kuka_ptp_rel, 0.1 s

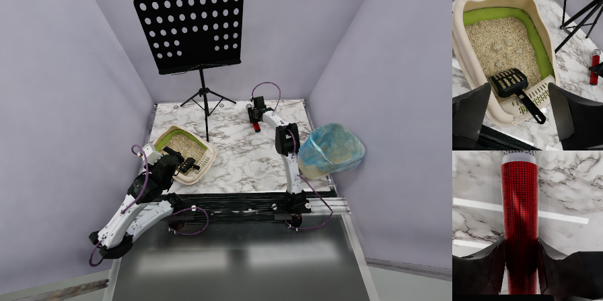R joints 14 143 117 -24 2 0, 590 -161 19, 62 13 -77, 21 -98 0, 40. L joints -41 32 52 -62 -49 -63, 186 290 256, 87 25 -43, 45 -78 44, 84. Camera -156 27 961, 47 1 -88, -2 -100 -2

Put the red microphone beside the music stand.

R: PTP_REL {A1 -0.03, A2 0.04, A3 -0.11, A4 0.51, A5 0.25, A6 -0.24}
R: GRIP(0.0)
